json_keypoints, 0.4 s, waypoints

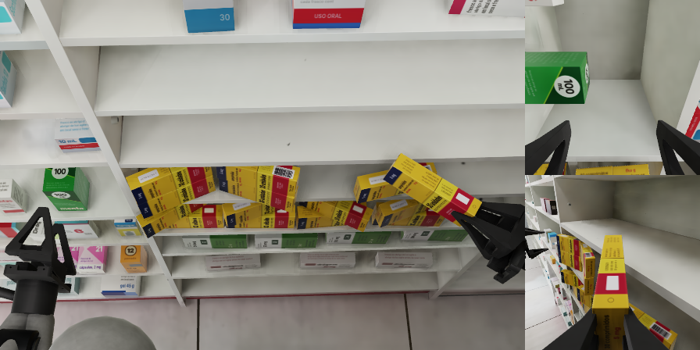R 304 -201 13, 58 82 0, 82 -58 1, 16. L 341 369 -89, 100 -9 1, -1 1 100, 70. Camera 16 70 810, 40 -1 -92, -3 -100 0
{"right": {"points": [235.2, -299.1, 12.6, 289.7, -190.6, 12.5, 319.2, -211.4, 12.9]}, "left": {"points": [221.1, 379.3, -90.4, 340.3, 368.8, -44.6, 341.0, 368.3, -134.3]}}

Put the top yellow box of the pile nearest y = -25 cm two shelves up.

{"right": {"points": [234.6, -280.3, 71.0, 288.9, -172.2, 66.9, 313.9, -189.0, 66.9]}, "left": {"points": [221.2, 380.3, -89.8, 340.3, 369.9, -44.3, 341.1, 369.6, -133.3]}}
